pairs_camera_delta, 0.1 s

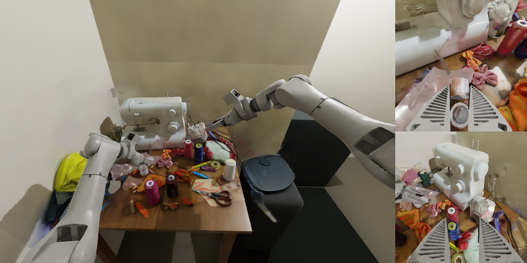R 69 -27 787, -62 30 72, 56 -47 68, 67. L -263 155 837, 22 32 92, 93 22 -30, 42. Base. Camera 661, 2 -82 -57

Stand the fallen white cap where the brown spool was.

R: position x=+0 y=+0 z=+0 rotation rx=+0.0 ry=+0.0 rz=-0.1 grip=+1 | L: position x=+3 y=-8 z=-4 rotation rx=+0.0 ry=+0.3 rz=-0.1 grip=-6 | base forward=+0 left=+0 turn_left=+0.0
